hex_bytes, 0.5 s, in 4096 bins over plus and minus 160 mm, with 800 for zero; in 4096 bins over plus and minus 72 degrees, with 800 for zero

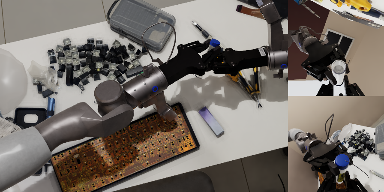R 145 935 337, -99 14 -9, 3 68 73, 18. L 154 900 366, 84 9 54, -53 41 75, 21. Camera 1076, 0 96 27, 100 0 0

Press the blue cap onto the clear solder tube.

8047FF7FC8078007FFFFF8088077FC7F57FE801839
